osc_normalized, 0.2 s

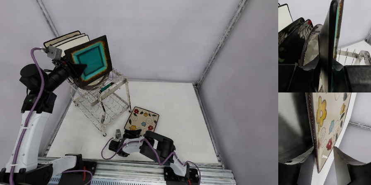R 232 -41 28, 87 -23 -43, 42 -11 90, 36. L 362 242 504, 89 -43 12, -44 -90 4, 15. Camera -99 -57 874, 64 3 -77, 6 -100 1

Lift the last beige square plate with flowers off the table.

[0.033, -0.008, -0.002, 0.000, 0.000, 0.000, 0.19, -0.002, 0.001, -0.101, -0.002, 0.006, 0.003, 1.00]
